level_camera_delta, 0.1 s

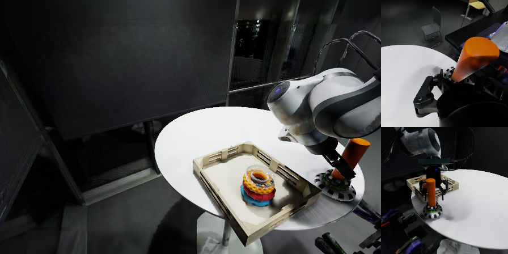R 465 360 363, 71 70 -9, -14 1 -99, 77. Camera 445, -2 48 88, 100 4 0

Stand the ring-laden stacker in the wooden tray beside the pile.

R502447491497500501501
